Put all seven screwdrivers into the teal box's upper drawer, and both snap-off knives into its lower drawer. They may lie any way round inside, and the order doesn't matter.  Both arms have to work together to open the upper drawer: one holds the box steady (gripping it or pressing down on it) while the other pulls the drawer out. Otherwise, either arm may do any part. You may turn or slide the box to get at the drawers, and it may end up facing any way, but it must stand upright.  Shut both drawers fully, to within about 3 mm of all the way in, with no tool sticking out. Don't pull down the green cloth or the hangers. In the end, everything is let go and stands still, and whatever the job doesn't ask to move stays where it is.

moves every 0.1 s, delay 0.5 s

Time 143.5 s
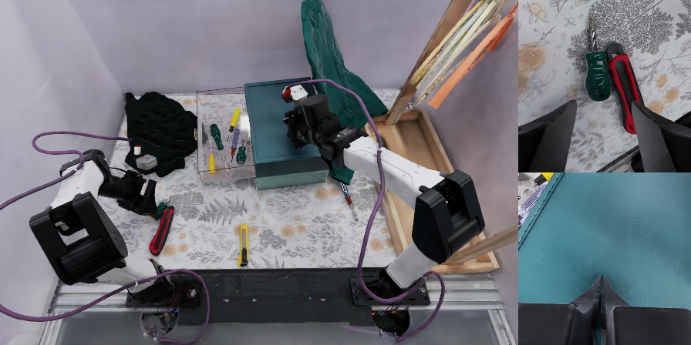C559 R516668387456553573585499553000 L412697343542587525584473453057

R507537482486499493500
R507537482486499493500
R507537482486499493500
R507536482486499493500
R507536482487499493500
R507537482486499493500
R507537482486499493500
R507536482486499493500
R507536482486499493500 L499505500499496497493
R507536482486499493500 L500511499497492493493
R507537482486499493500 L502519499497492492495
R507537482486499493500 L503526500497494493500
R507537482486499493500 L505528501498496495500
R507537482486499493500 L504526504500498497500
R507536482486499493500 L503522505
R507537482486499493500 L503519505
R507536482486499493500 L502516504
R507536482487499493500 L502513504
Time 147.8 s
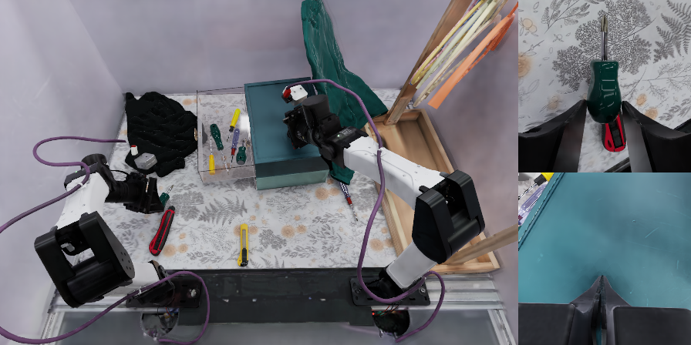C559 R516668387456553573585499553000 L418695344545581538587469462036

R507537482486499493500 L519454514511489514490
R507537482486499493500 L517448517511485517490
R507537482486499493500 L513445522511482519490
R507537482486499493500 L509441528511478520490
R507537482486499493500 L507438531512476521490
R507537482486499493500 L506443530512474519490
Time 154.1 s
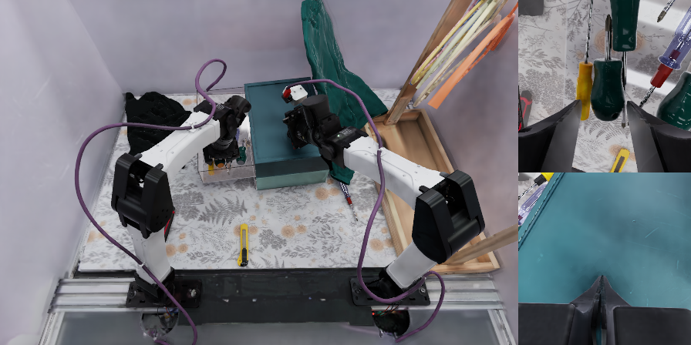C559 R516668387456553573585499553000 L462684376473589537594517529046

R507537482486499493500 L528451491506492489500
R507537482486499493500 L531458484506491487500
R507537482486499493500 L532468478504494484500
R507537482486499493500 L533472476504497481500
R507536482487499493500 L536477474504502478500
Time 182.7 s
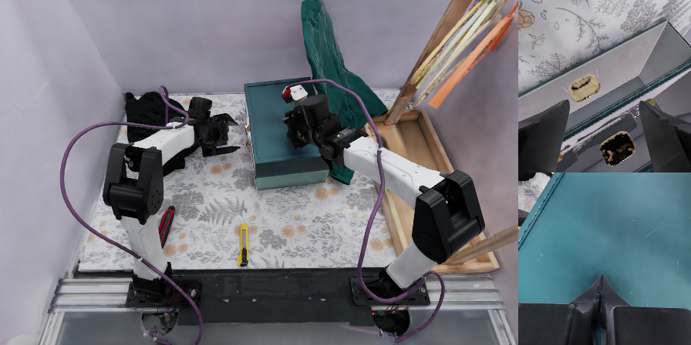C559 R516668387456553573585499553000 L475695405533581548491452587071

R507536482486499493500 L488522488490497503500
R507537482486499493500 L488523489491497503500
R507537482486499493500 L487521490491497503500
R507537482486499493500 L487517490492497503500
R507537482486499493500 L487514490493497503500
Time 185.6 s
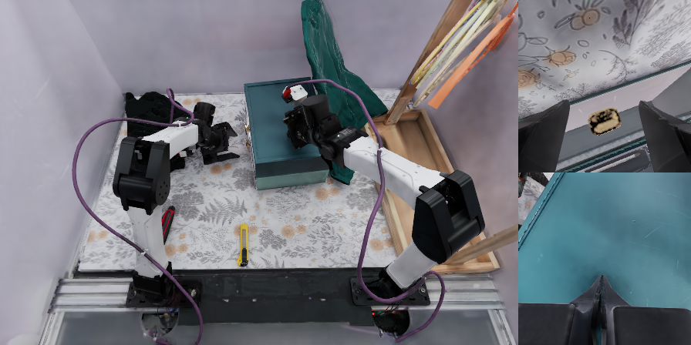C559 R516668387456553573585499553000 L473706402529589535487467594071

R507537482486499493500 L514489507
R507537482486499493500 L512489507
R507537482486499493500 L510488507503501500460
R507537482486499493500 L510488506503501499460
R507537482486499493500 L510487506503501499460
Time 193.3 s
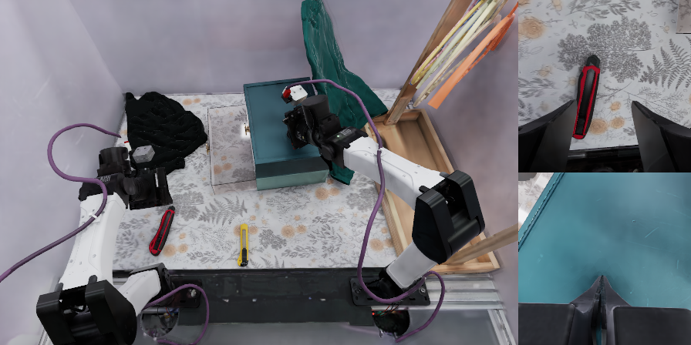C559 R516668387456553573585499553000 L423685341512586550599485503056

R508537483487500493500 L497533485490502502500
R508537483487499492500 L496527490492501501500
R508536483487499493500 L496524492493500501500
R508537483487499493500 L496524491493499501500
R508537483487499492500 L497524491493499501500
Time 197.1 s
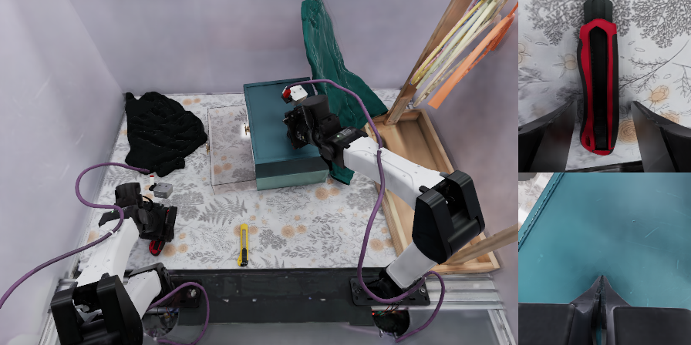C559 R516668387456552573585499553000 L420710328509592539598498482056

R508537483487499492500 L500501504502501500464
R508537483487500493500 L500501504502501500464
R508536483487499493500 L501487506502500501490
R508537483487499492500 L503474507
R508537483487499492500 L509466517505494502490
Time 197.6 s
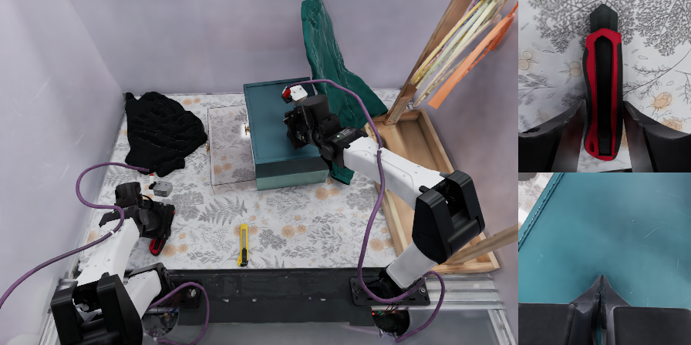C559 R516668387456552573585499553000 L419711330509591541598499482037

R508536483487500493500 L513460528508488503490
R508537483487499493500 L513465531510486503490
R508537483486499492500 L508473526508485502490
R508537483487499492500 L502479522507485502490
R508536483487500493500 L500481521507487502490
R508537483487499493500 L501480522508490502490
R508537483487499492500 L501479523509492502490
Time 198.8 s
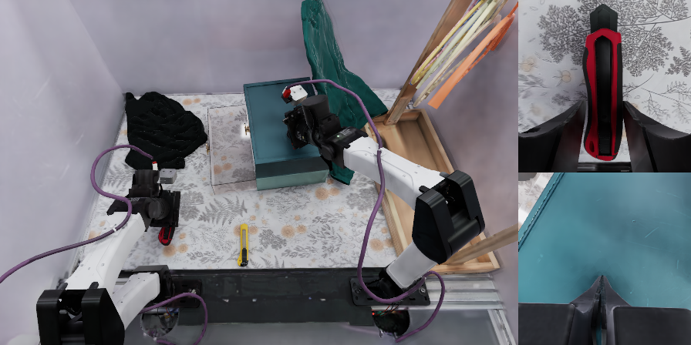C559 R516668387456552573585499553000 L426702335500590544600502496037

R508537483486500492500 L498482520508498501490
R508537483487499492500 L498482519508499501490
R508537483487499493500 L499482519508499501490
R508537483487500492500 L499485517508500501490
R508537483487499493500 L499491511505500501490
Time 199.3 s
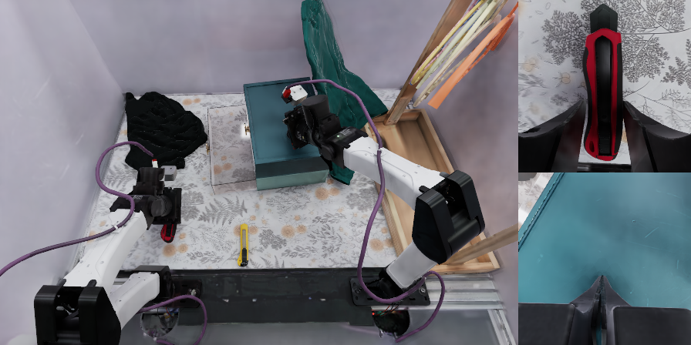C559 R516668387456552573585499553000 L427701337496589545600503502037

R508536483487499492500 L500496504
R508537483487499493500 L500498501
R508537483487499493500
R508536483487500493500
R508537483486500492500
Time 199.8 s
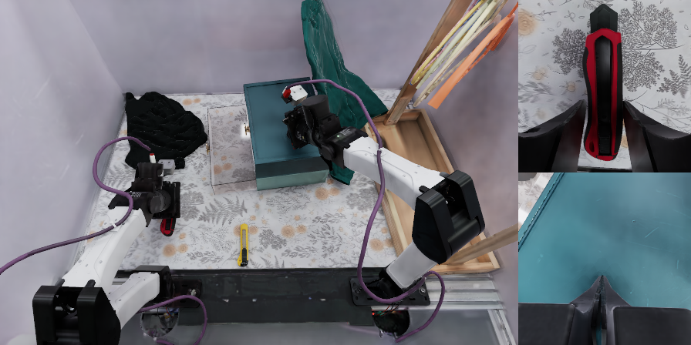C559 R516668387456552573585499553000 L426698341495587550600504503037

R508537483487499492500
R508537483487499493500 L506495508502495501490
R508537483486500492500 L511489517505491501490
R508537483487500492500 L517483526506486501490
R508537483487499493500 L517481532507482501490
R508536483487499493500 L517480534506480500490
R508537483486500492500 L516481534506481499490
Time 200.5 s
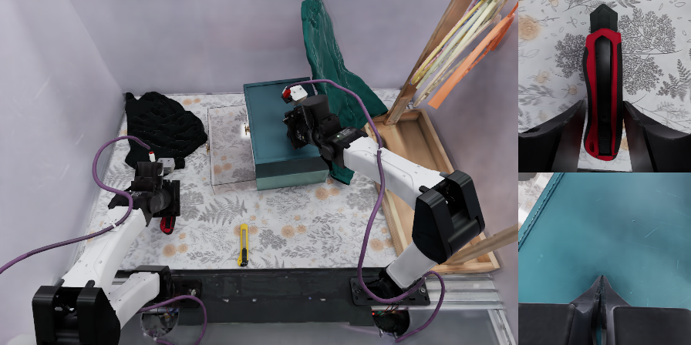C559 R516668387456552573585499553000 L426697342495586551600504503037

R508537483487499492500 L517481533504484496490
R508536483487499493500 L517482530501488494490
R508537483487499493500 L518484527498492493490
R508537483487500492500 L520487525496496493490
R508537483487500492500 L522491524494499492490
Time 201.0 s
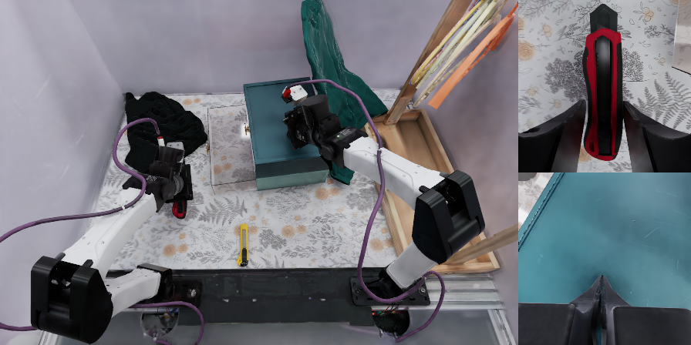C559 R516668387456552573585499553000 L435690353488582556599505514037

R508536483487499493500 L525493522493501491490
R508537483487499493500 L526496524495500492490
R508537483486499492500 L526498525497498494490
R508537483487499492500 L526500525499496496490
R508537483487500493500 L526508526499494498490
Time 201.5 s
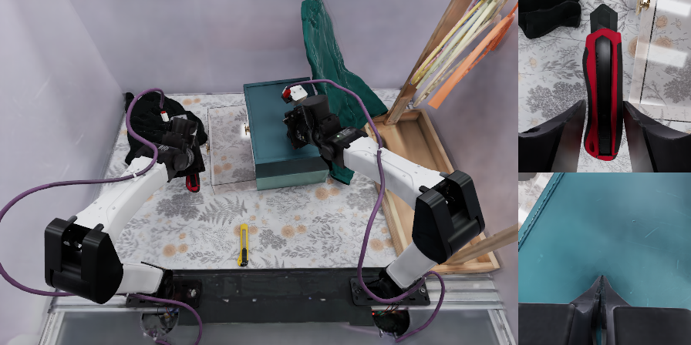C559 R516668387456552573585499553000 L444680368488579560597496524037

R508536483487500493500 L524514527499492501490
R508537483486499492500 L521517526499491503490
R508537483487499492500 L517528517494493504490
R508537483487500493500 L514536506489495504490
R508536483487500493500 L511542498485497504490
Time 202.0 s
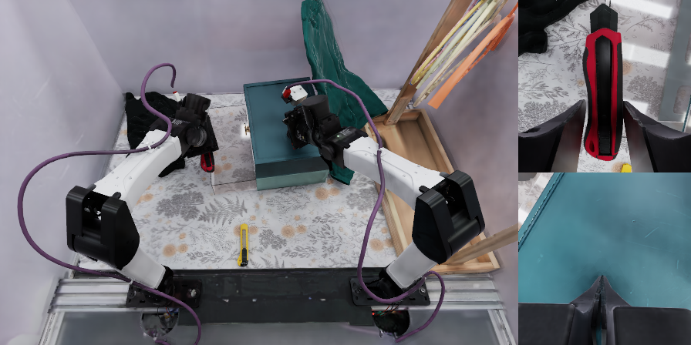C559 R516668387456552573585499553000 L455676382495580560596488524037

R508537483487499492500 L507547492484499504490
R508537483486499492500 L504545488485500503490
R508537483487499492500 L502540487487500502490
R508536483487499493500 L503533487488501501490
R508536483487499493500 L503528488490501500490
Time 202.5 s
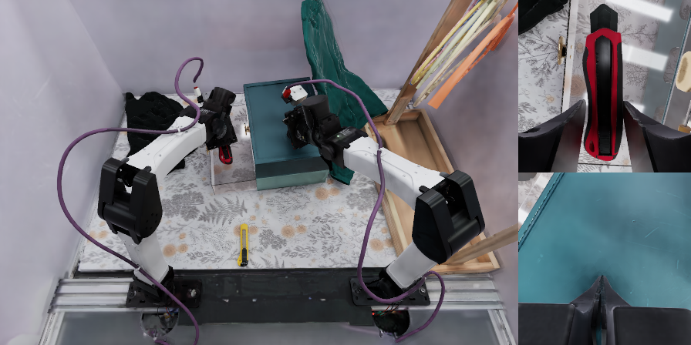C559 R516668387456552573585499553000 L466683391491581557595490528037

R508537483486499492500 L502526489492501500490
R508536483487499492500 L501522490494500500490
R508537483487499492500 L499520491495500500490
R508536483487499493500 L499522491495500500490
R508537483487499493500 L498525490494500501490
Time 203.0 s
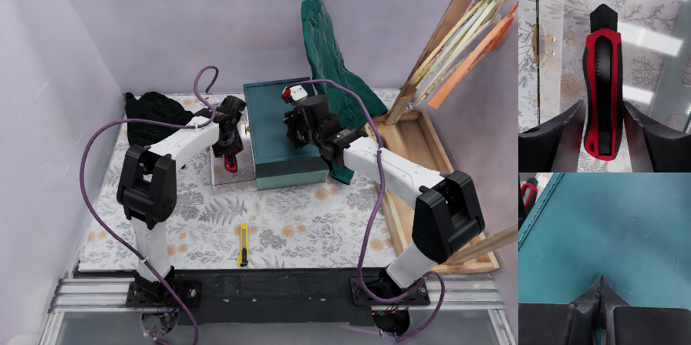C559 R516668387456552573585499553000 L468697390489588547596497529037

R508537483487499492500 L497527488494500501490
R508537483487499493500 L496528487494500501490
R508537483487499493500 L496525487494500501490
R508537483486499492500 L497521488494500501490
R508537483486499492500 L497518488494500501490
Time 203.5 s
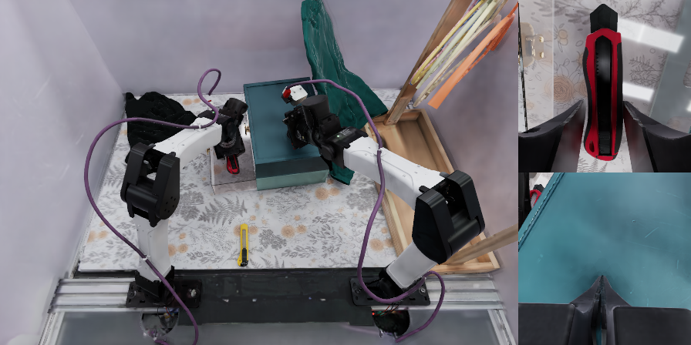C559 R516668387456552573585499553000 L469699391490588546596497528037

R508537483487499492500 L497517488494500501490
R508536483487499493500 L497516487494500501490
R508537483486499493500 L496516488494500501490
R508537483487499492500 L497515488495499501490
R508536483487500492500 L497512491496499501490
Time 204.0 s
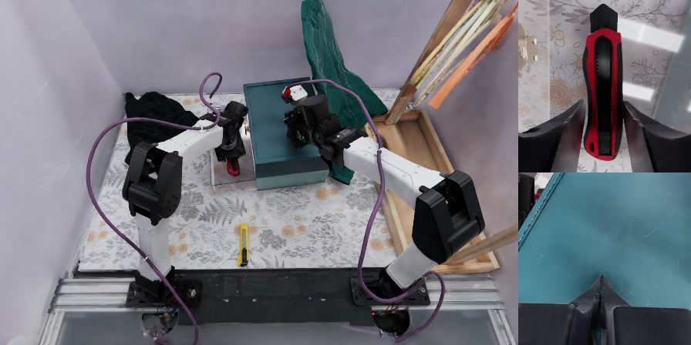C559 R516668387456552573585499553000 L469702391490588546596497528037

R508537483487499493500 L498506494
R508537483487499493500 L499500498
R508537483487499493500
R508537483487499492500
R508537483487499492500
R508537483486499493500
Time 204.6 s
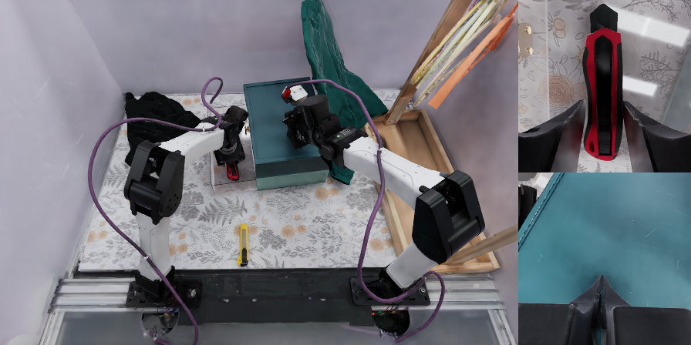C559 R516668387456552573585499553000 L468707388489590542596499528037

R508537483487500493500
R508536483487499493500
R508537483486499492500
R508536483487499493500
R508537483487499493500
R508537483487499492500 L500499499500500500514
R508537483487499492500 L500499500500500500509
R508536483487499493500 L500499500500500500508
R508536483487500493500
R508537483486499492500 L500488499
R508537483487499492500 L500477498
R508537483487499493500 L499466488502500502500
R508537483487499493500 L499454482506499503500
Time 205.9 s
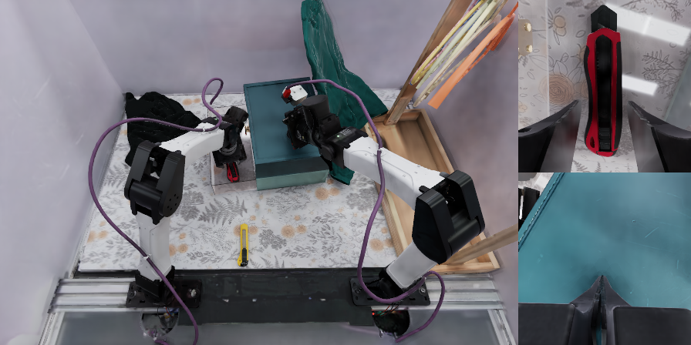C559 R516668387456552573585499553000 L468707388488590541596499529046

R508536483487500493500 L498450474509499505500
R508537483487499492500 L494457467509497507500
R508537483487499492500 L490470462506497508500
R508537483486499492500 L489480461503497507500
R508536483487499493500 L492483462500501502500
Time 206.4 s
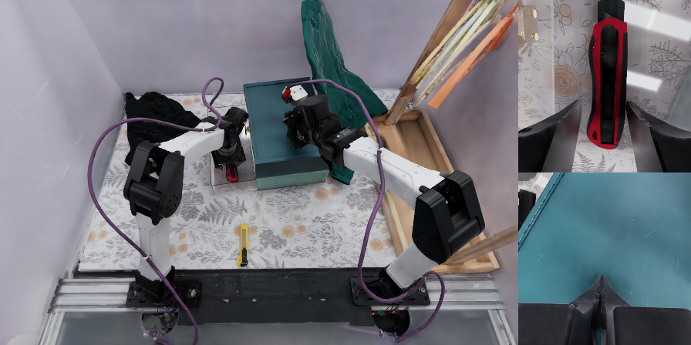C559 R516668387456552573585499553000 L468705385487591539596502528045

R508536483487499493500 L495481463498504496500
R508536483487500493500 L501484462498507493500
R508537483486499493500 L508490458498509490500
R508537483486499492500 L513498456497511490500
R508537483486499492500 L516504456500510492500
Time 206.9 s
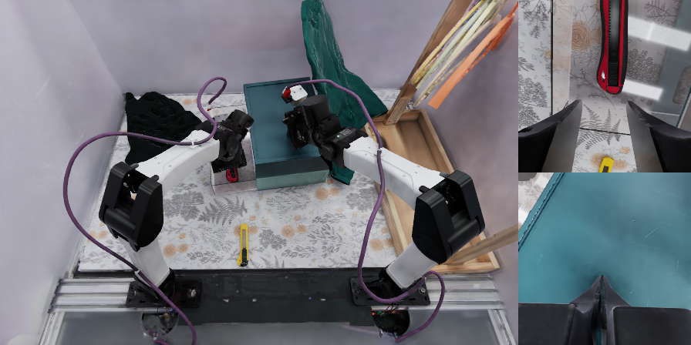C559 R516668387456552573585499553000 L469690371485587547596502527045

R508536483487499493500 L517506459503508494500
R508536483487499493500 L517506462506506495500
R508536483487499493500 L518505465509504496500
R508537483486499492500 L516505469511501497500
R508537483487499492500 L514506471512499498500
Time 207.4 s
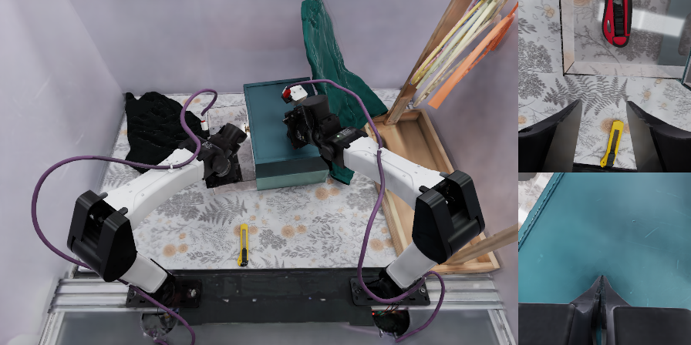C559 R516668387456552573585499553000 L469685355496589546598495519045

R508536483487499493500 L512506471513498499500
R508536483487499493500 L511505471513498499500
R508537483486499492500 L510504472513497500500
R508537483487499492500 L509505473512497503500
R508536483487499493500 L505507476511496507500
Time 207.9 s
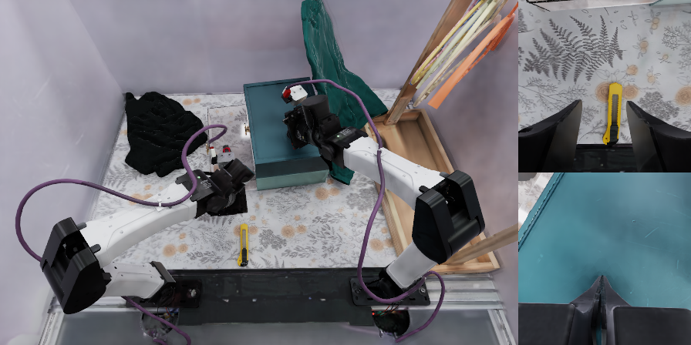C559 R516668387456552573585499553000 L475688336505587550599491506045

R508537483487500493500 L500510480509496509500
R508537483487499493500 L497510486508496510500
R508537483486499492500 L495505496507495507500
R508537483486499492500 L495505504506495505500
R508536483487499493500 L496507509505496503500
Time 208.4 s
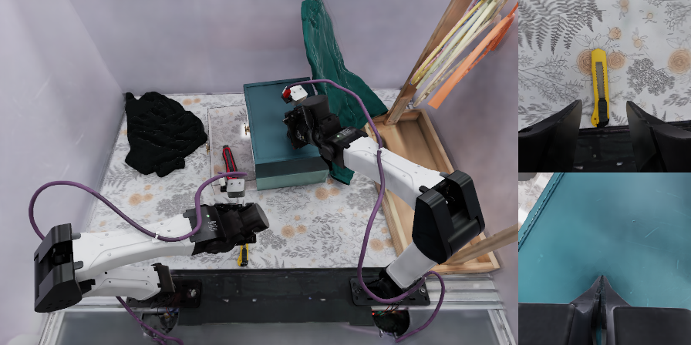C559 R516668387456552573585499553000 L481689320510581558599489498045

R508536483487499493500 L497509510504497503500
R508537483487499492500 L497512509504498503500
R508536483487499492500 L498512509504498503500
R508537483486500492500 L499512510504498502500
R508536483487499493500 L500512510504498502500
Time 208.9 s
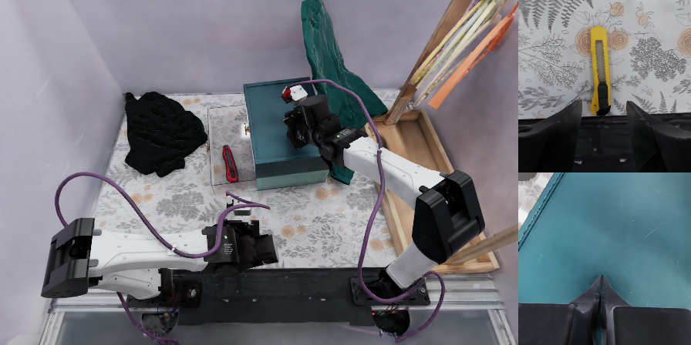C559 R516668387456552573585499553000 L482693313504578562600496498045

R508537483487499493500 L499511510504498502500
R508537483487499492500 L499508510504498502500
R508537483487499492500 L498505510504498502500
R508537483487499493500 L498503510504498502500
R508537483486499493500 L497503509504498502500
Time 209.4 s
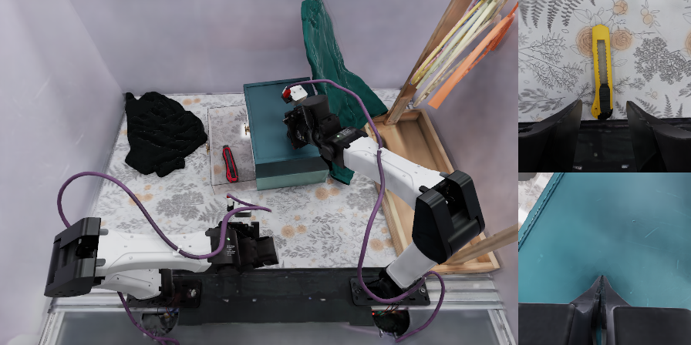C559 R516668387456552573585499553000 L481696313503578562600497498045

R508536483487499492500 L497503509504499503500
R508537483486499492500 L497503509504499503500
R508537483487500493500 L497502508503499502500
R508537483487499493500 L498501505
R508537483486499493500 L499500503
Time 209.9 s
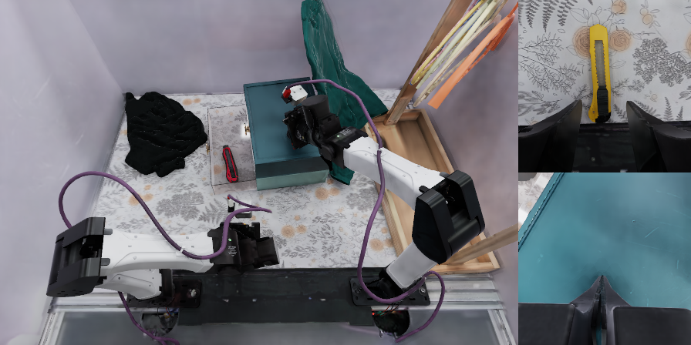C559 R516668387456552573585499553000 L482698313503578562600497499045

R508536483487499493500
R508537483487499492500
R508537483486499492500
R508537483486499493500
R508536483487499493500 L500509501
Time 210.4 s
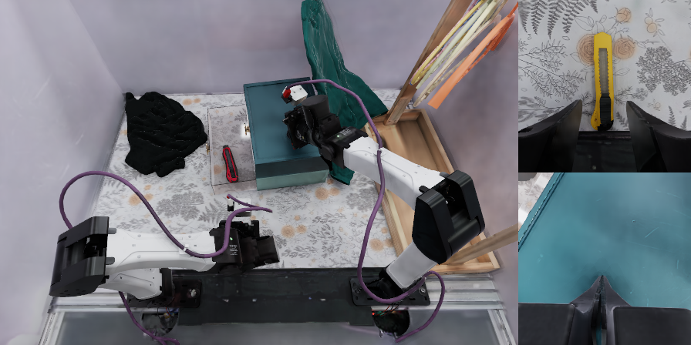C559 R516668387456552573585499553000 L481699315501576565600498500045

R508536483487499493500 L500517502
R508537483487500492500 L500524503
R508537483486500492500 L502524503
R508537483487499492500 L505520503
R508536483487499493500 L507517503
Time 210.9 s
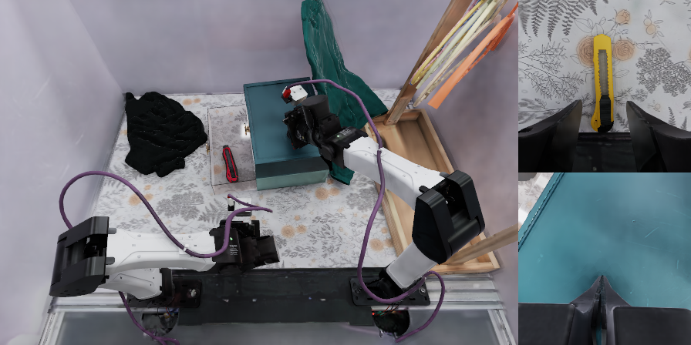C559 R516668387456552573585499553000 L481699316501576565600498500045

R508536483487499493500 L507514502
R508537483487499493500 L506513502
R508537483487499492500 L506509501
R508537483487499492500 L504508500
R508537483486500492500 L502508499499500500460
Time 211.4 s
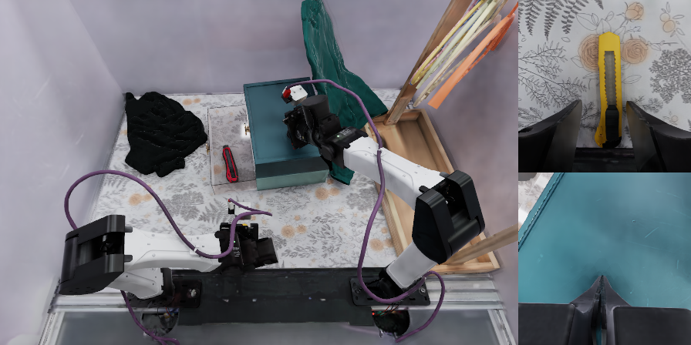C559 R516668387456552573585499553000 L479707317499576565600501500045

R508537483486499492500 L501508497498500500460
R508537483487499493500 L500508496497500500468
R508537483487499492500 L499508494496500500478
R508536483487499493500 L499508494496500500478
R508537483486499492500 L499508494496500500478
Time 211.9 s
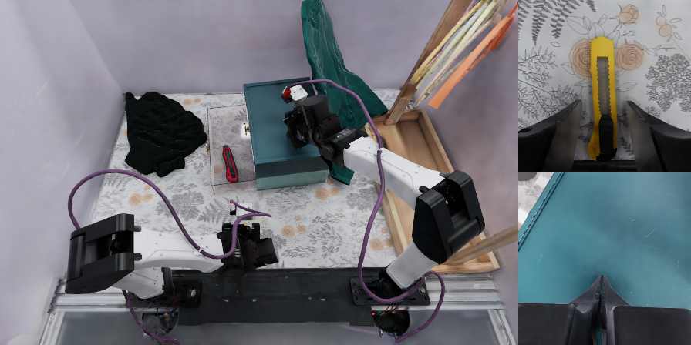C559 R516668387456552573585499553000 L481710319501575567600499500038

R508537483486499492500 L499493495496500500490
R508536483487499492500 L498478496496501500490
R508537483487499493500 L496464506498506497490
R508537483487500493500 L497450515501511493490
R508537483486499492500 L502459514501510492490
R508537483486499492500 L504475505500509496490
R508536483487499493500 L506495496497507500490
R508536483487499493500 L508500494496506501490
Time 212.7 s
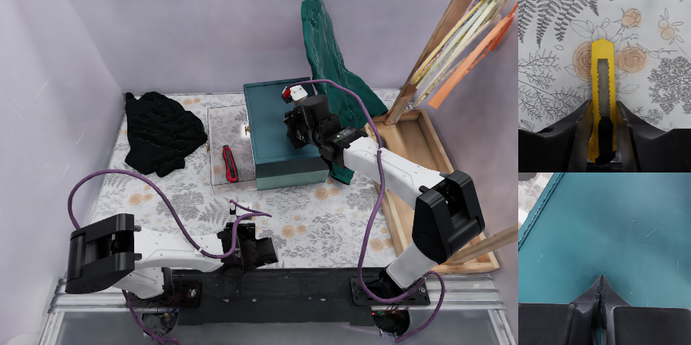C559 R516668387456552573585499553000 L480709319500574567600500499023

R508537483486500492500 L508498495497504498490
R508537483486499492500 L508497495497503497490
R508536483487499493500 L508496496498502497490
R508537483487499492500 L507496498498501497490
R508537483487499492500 L506495499
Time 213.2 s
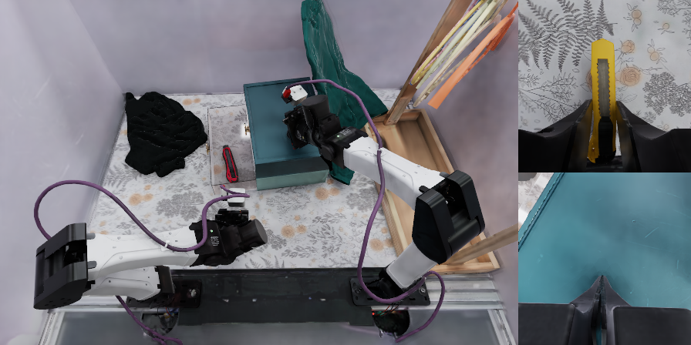C559 R516668387456552573585499553000 L478698324508572569600496493023

R508537483486500492500 L505495500
R508537483486499492500 L503496500
R508537483487499492500 L501498500
R508537483487499493500
R508537483487499492500
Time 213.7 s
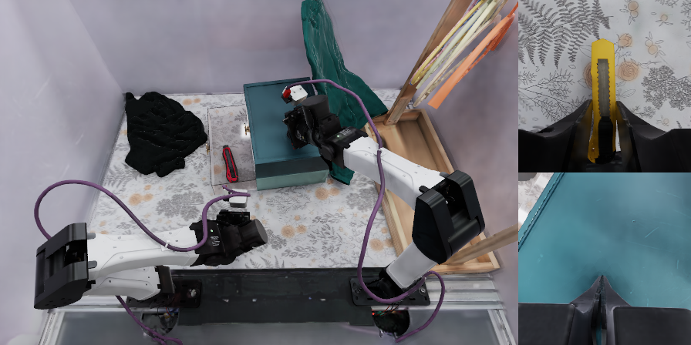C559 R516668387456552573585499553000 L479698323510574567599495491023

R508537483486499492500
R508537483486499492500
R508536483487499493500
R508536483487499493500
R508537483487499492500 L498491508502503498490
R508537483486499492500 L496481515504507496490
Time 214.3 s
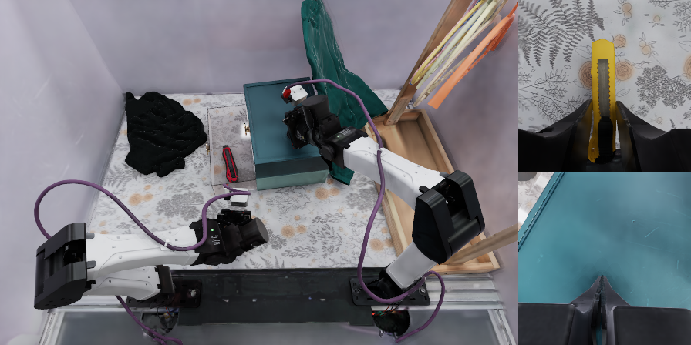C559 R516668387456552573585499553000 L480697323511574566599494490023

R508536483487499493500 L494471525505510493490
R508537483487500493500 L494467532506513492490
R508537483486499493500 L496473535504512494490
R508537483487499492500 L499479536502512496490
R508537483487499492500 L504484538500509496490
R508537483487500493500 L508481542500505494490
